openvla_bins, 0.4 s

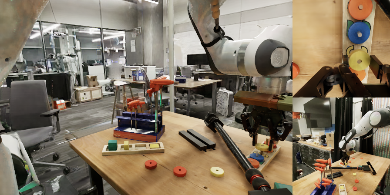R 363 147 549, 3 98 21, -65 -14 75, 35. Camera 315, -3 -98 -21

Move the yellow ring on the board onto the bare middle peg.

128 136 130 128 128 128 2
